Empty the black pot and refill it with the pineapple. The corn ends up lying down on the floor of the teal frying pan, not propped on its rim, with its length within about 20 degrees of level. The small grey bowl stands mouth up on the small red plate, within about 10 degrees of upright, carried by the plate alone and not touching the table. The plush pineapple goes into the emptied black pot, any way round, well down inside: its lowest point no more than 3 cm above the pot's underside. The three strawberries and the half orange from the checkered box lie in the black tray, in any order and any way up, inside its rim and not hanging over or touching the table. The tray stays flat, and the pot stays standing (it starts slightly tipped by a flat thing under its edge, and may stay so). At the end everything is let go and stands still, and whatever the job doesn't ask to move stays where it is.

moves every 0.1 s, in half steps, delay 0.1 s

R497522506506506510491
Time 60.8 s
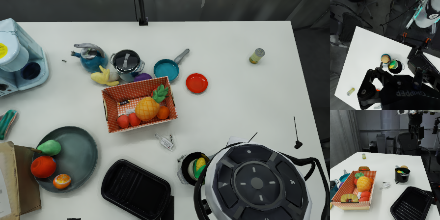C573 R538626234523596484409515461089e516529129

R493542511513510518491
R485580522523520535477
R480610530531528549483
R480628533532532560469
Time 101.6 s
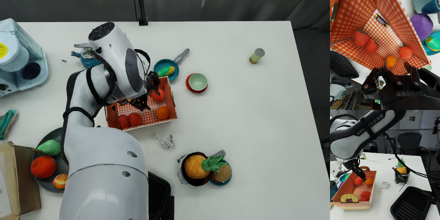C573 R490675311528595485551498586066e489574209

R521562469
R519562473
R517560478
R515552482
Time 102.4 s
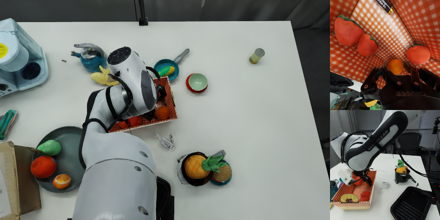C573 R495690306527595485551498586066e490573209

R500508500
R500508500
R500508500
R501504497503500501460
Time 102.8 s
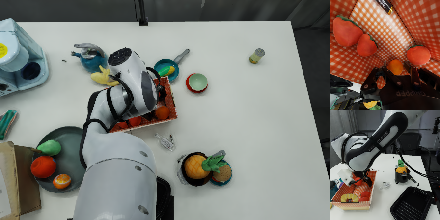C573 R495691307527595486551498586066e490574209

R500500496500500500460
R500496496500502500460
R498494497500502500460
R498494497500500500460
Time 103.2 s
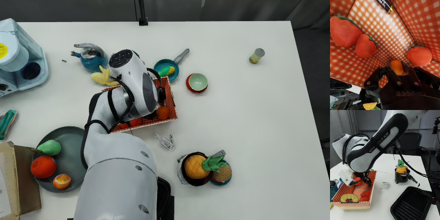C573 R496692307527596487551497586045e490573209

R498494497500500500460
R498494497500500500460
R498496497
hold
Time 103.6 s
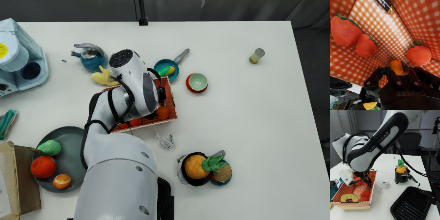C573 R496691306526596487551497586045e490573209

hold
hold
hold
hold
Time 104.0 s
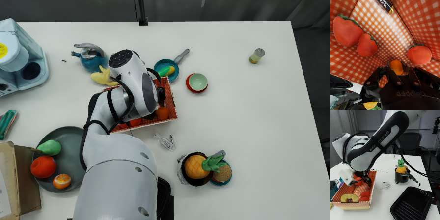C573 R495691306526596487551498586045e490572208

hold
R496478505
R489456509
R481426511
R475402512
R476390507
R480388502
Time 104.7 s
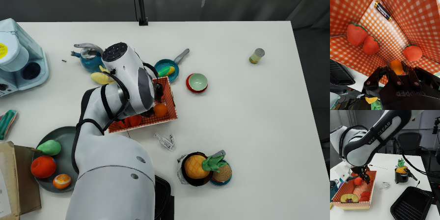C573 R492682308525596489551497586045e490569206

R484384472498496504490
R486378444498492508490
R490394395499486514490
R492410352499482519490
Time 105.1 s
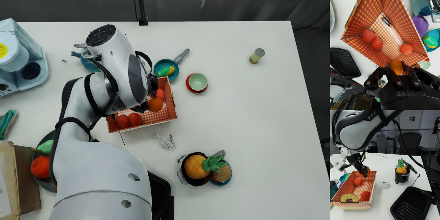C573 R488665306523597491550497587045e491560200

R495440320500478521490
R496466303503478521490
R499488295505478520490
R499502295507480519490
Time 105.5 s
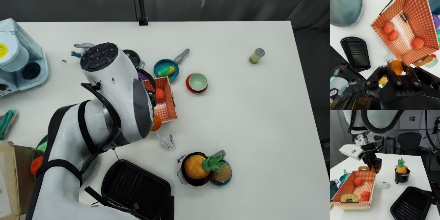C573 R487656284515599492543501590045e497542182

R502510300507480517490
R503514306511482515490
R505524317512482512490
R507532325512482512490
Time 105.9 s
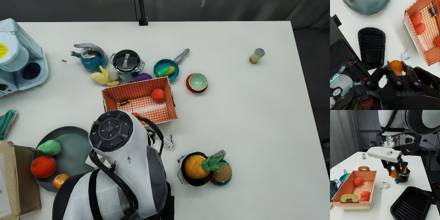C573 R486660256506600494536503593045e507532162

R507554353510484510490
R507570380510484510490
R505580430510488506490
R503584470508492502490
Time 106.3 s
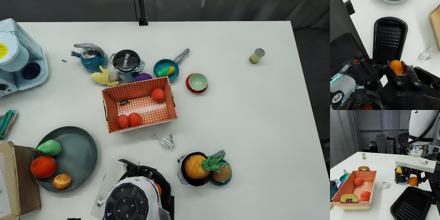C573 R487670232500600497531502595045e513529149

R501580502504494500490
R499582522
R497572530
R498564532
